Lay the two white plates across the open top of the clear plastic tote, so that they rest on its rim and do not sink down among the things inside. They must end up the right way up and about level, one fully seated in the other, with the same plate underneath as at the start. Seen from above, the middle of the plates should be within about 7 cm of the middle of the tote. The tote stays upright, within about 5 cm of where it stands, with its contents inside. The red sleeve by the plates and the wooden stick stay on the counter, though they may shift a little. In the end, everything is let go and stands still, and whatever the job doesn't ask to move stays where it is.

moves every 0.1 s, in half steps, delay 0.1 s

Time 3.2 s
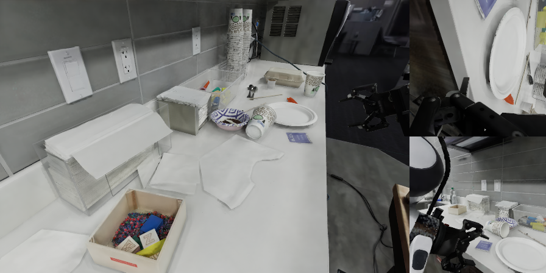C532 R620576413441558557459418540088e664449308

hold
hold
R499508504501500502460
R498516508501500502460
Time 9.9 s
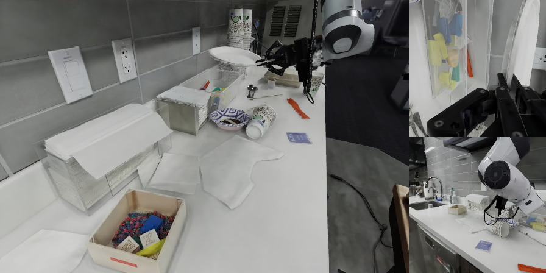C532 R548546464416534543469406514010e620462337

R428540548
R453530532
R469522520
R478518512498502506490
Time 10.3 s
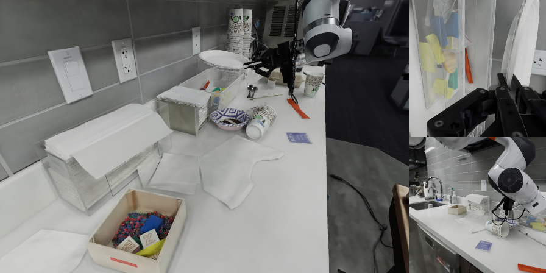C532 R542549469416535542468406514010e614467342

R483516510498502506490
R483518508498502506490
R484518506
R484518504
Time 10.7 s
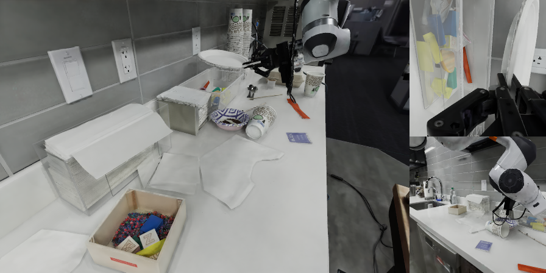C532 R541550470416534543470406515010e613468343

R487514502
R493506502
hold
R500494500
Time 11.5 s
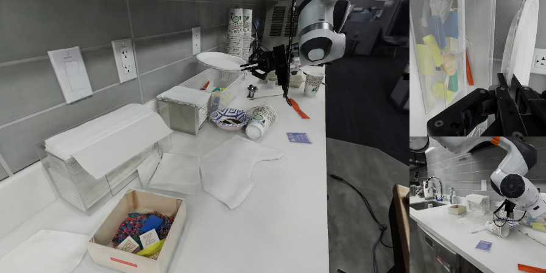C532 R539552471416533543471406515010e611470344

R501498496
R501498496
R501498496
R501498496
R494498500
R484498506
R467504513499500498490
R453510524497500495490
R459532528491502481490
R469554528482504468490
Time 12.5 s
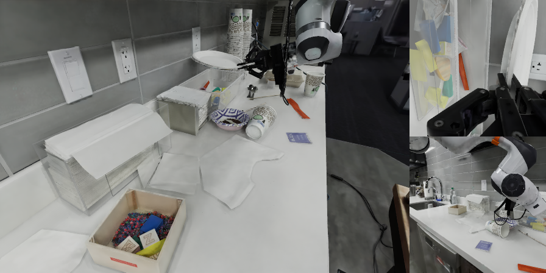C532 R534551471415533541470406514010e610472344

R481570524480504463490
R488572521482504463490
R492562519488506471490
R497552518493506481490
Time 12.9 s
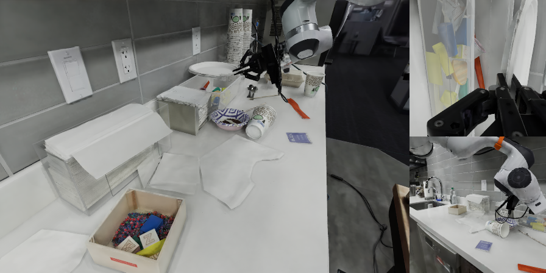C532 R532558472420547537458412521010e607475346

R499536516496506486490
R502524515497506489490
R502514515498506491490
R502510515498504491490
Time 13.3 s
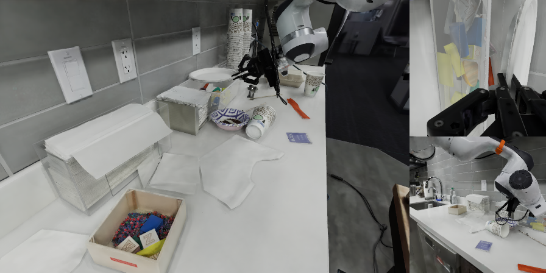C532 R532562472422550537455413522010e605477347

R500508513498504491490
R502510513498504491490
R501510511498504493490
R500508508497504495490
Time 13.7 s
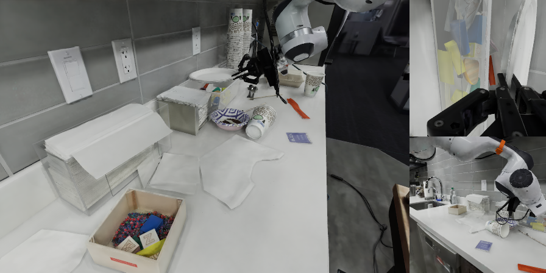C532 R532563473423551538454414523010e605478347

R499506504
hold
R500504500
R500506500
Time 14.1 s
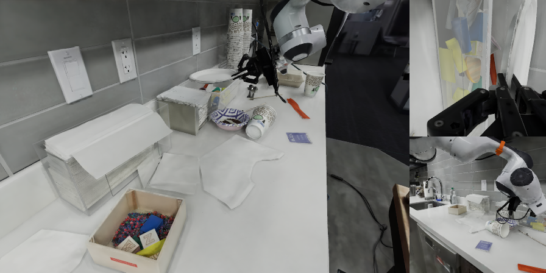C532 R532563474424553538453415524010e604479347

R500506500
R500504500
R500504500
R500504500
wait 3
R501502498500500500514
R501502498500500500512
R501500498500500500512
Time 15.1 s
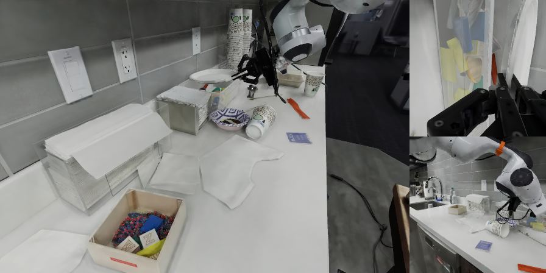C532 R532564474425554538453416525016e603479347

R499496498502498501505
R498488499
R498488499
R498488499
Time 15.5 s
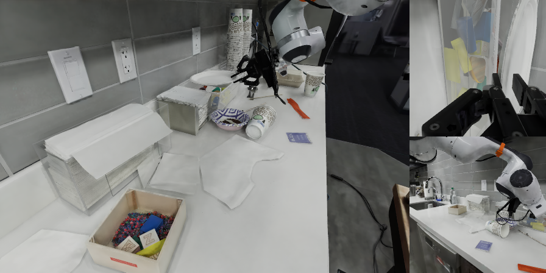C532 R532565474425554538452416525022e603479347

R498488499
R501490498
R501494496
R503498497
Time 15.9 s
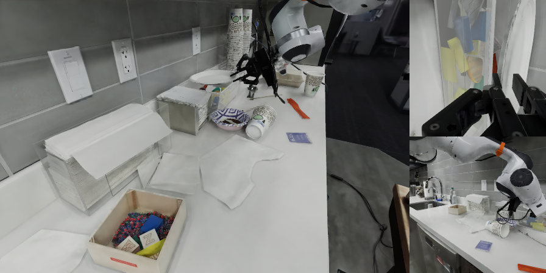C532 R532564474425553538452416524022e603479347

R511498491
R520498487
R530498482
R538496478
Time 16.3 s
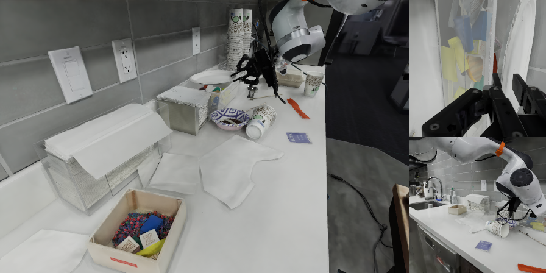C532 R533564474425554539452416524022e604479347

R551492467499500502540
R562490458499500504540
R575476443498500506540
R585462429500498508537
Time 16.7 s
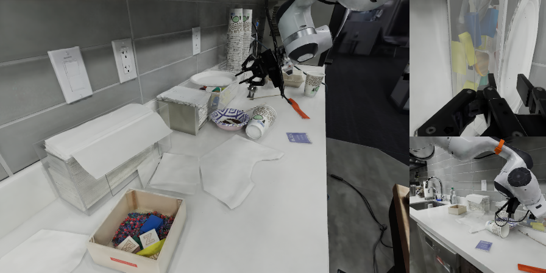C532 R539564472426554539451416524036e606475345

R577438421499498510529
R566420415500498513520
R545426424499496510512
R530440432498496508500
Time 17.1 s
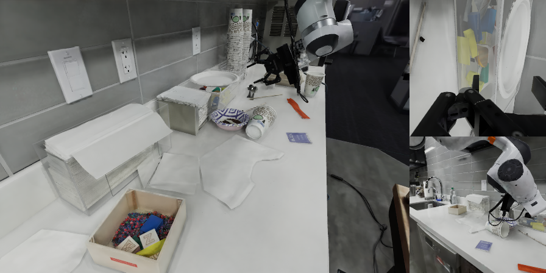C532 R549557466425552541453415523068e614466340

R518466447499496504500
R511488462
R508502471
R508506479
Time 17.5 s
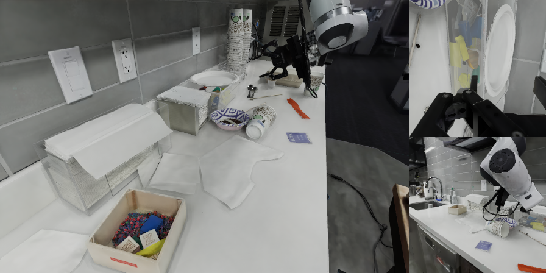C532 R551550461423550540456413522070e620461336

R507506483
R506502487
R505500489
R505498491
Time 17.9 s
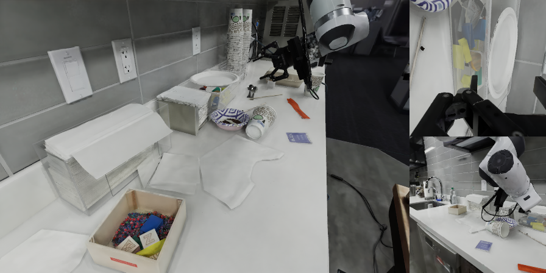C532 R552551459423550539455414523070e620460335

R504498495
hold
hold
hold
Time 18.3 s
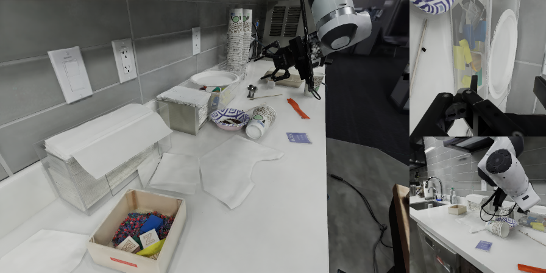C532 R552551458423550539455413523070e621460334

hold
hold
hold
hold
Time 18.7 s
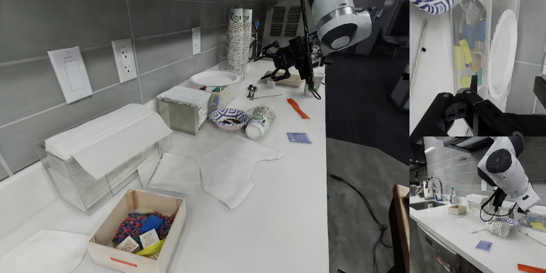C532 R552551458423550539455413523070e621460334

hold
hold
hold
hold
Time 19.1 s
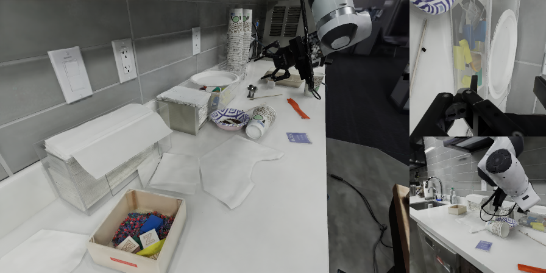C532 R552551458423550539455414523070e621460334

hold
hold
hold
hold
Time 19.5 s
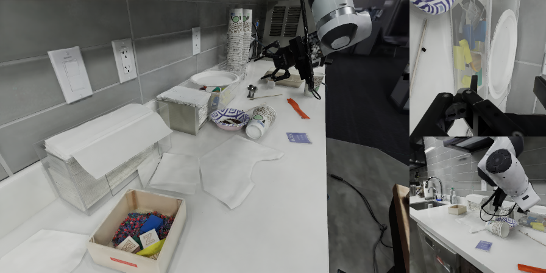C532 R552551458423550539455414523070e621460334

done
